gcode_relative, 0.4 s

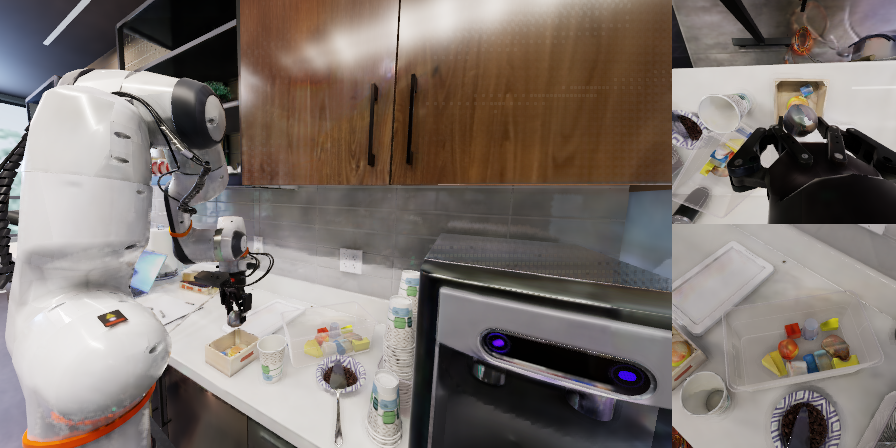R 395 273 150, 1 -4 -100, -2 100 -4, 58. Camera -71 -410 558, 84 53 -10, 53 -85 2

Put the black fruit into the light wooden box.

G91 G1 X-14.4 Y-5.8 Z-57.0 A-0.1 B0.1 C0.3 S18.6
